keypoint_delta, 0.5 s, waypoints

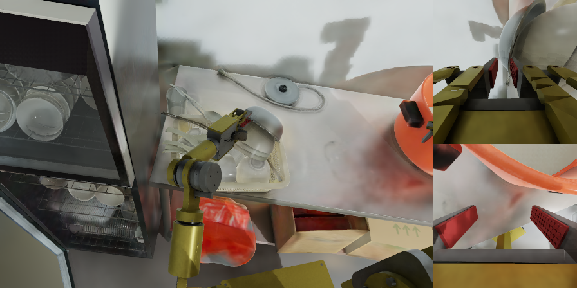R 803 753 547, -1 100 0, 83 0 -56, 83. L 167 717 593, 54 33 77, -1 92 -39, 22. Camera 939, 9 82 56, 99 -10 0

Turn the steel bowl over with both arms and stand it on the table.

R498499501499500499499501499 L500500500500496502500504498
